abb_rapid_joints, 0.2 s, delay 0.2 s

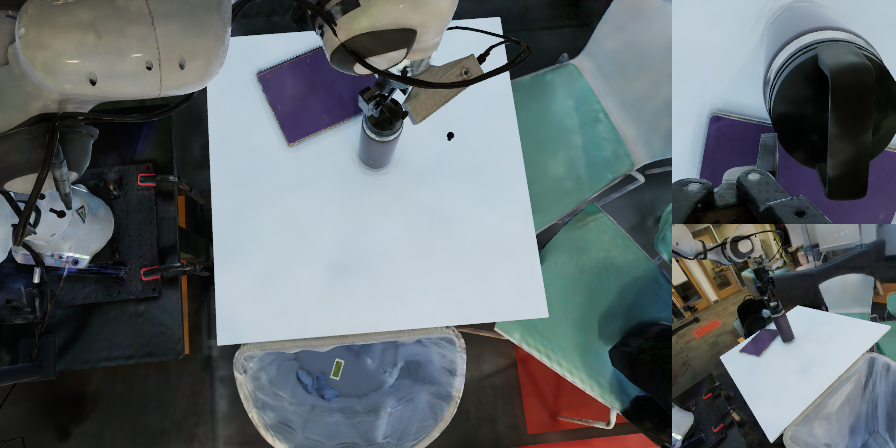R joints 0 29 13 -86 -7 112 -109, 675 116 290, -3 0 -100, -86 -51 2, 65. Camera 529 -256 1116, 3 18 -98, 99 -12 0
MoveAbsJ [-0.3,28.8,12.8,-86.0,-6.6,111.9,-108.6], vmax, fine, tool0;
g_MoveTo 65.4;

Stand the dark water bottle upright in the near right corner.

MoveAbsJ [-0.6,28.0,12.4,-90.0,-6.9,116.5,-108.0], vmax, fine, tool0;
g_MoveTo 65.8;
